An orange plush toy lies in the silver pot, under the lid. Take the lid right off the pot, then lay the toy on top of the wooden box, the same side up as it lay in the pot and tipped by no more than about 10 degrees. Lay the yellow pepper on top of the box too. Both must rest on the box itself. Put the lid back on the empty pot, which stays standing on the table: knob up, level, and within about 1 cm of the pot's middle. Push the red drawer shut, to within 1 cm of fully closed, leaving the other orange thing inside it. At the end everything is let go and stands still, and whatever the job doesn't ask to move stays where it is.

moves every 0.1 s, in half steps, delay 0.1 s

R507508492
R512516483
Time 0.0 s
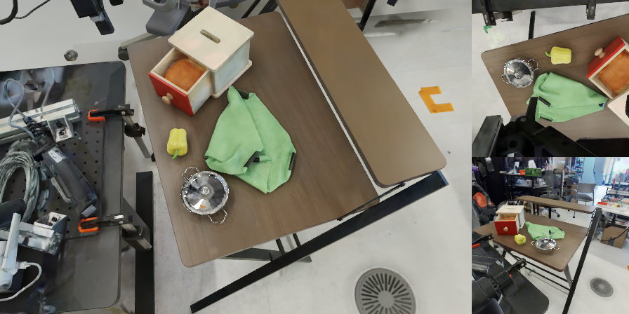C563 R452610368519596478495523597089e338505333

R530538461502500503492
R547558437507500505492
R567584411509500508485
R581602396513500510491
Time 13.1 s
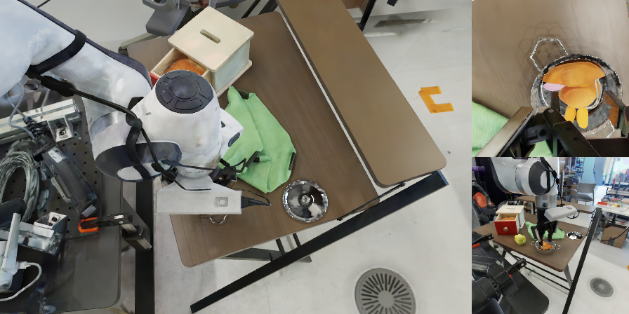C563 R485678319500600499400500497050e409528304

R503540508
R505540506
R508532507
R511524504
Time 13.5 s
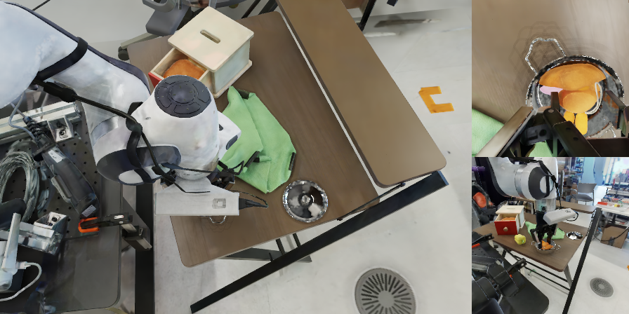C563 R484682319500600499400500497050e410529304

R511520504
R512516503
R512516503
R512516503
R512516503
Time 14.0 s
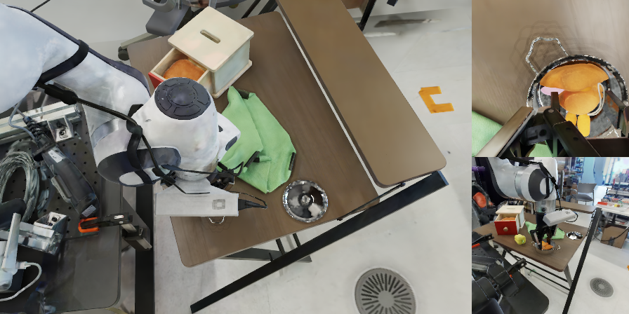C563 R484683319500600499400500497050e411530304

R510512503
R507508502
R503502500
hold
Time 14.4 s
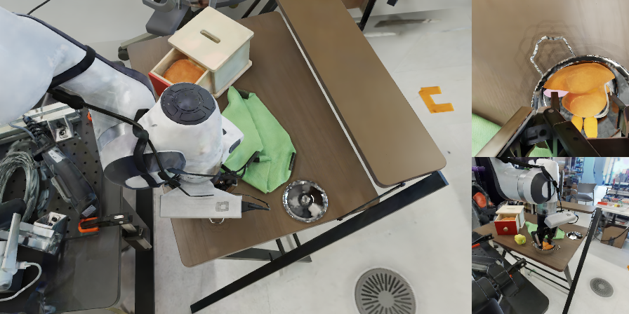C563 R486685320500600500400500497050e412532303

R500496500
R497496500
R497496500
R497496500
R497496500
R497496500
R497496500
R497496500
R497498500500500500460
R497498500500500500460
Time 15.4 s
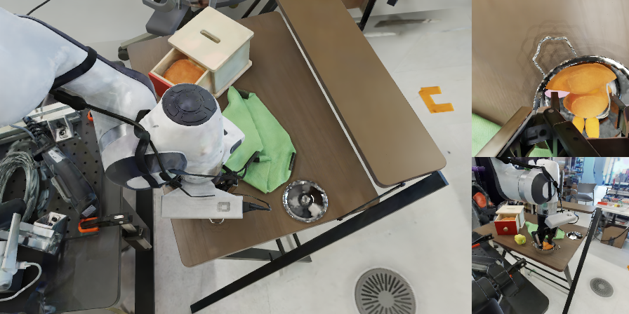C563 R486685320500600500400500497049e413532303

R497498500500500500460
R497498500500500500464
R497498500500500500464
R497498500500500500464
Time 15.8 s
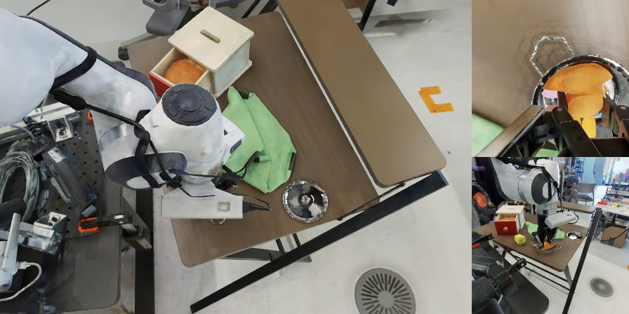C563 R486685320500600500400500497037e412532303

R488486501
R480472501
R478448502
R478428502
R485406527500504500490
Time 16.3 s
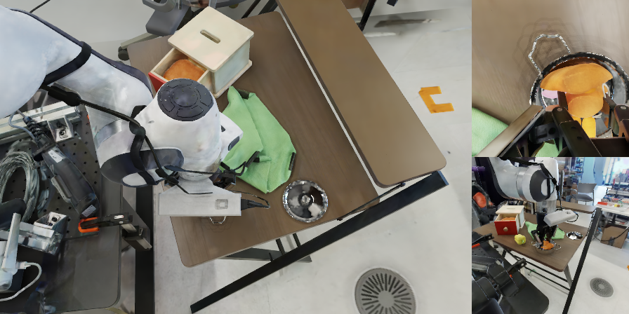C563 R486682320501600500400501497037e410530304

R491390553500506503490
R496392598501510504490
R499398631501516504490
R496412653501522504490
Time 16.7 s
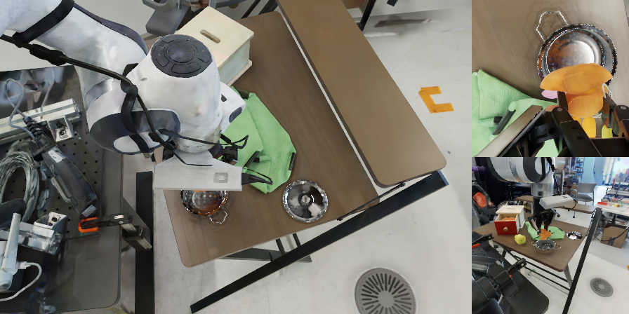C563 R487667328502600500400502500037e404522308

R492424664500526503490
R492434667501530504490
R497438668501532504490
R503446668501534504490
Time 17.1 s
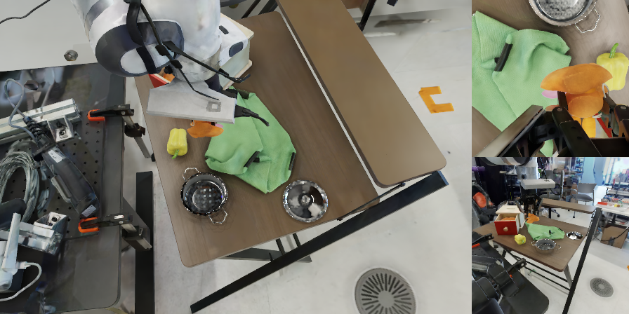C563 R486656353502600499401502512037e400518319

R505454672502536503490
R506468676502536503490
R506480679504536505490
R510492683505536506490
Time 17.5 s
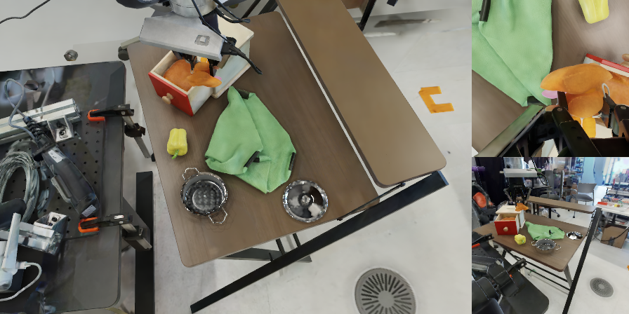C563 R485648379503600498404504528037e400517328

R514502683503534508490
R519512679503530508490
R524520672502524506490
R524538647501520507490
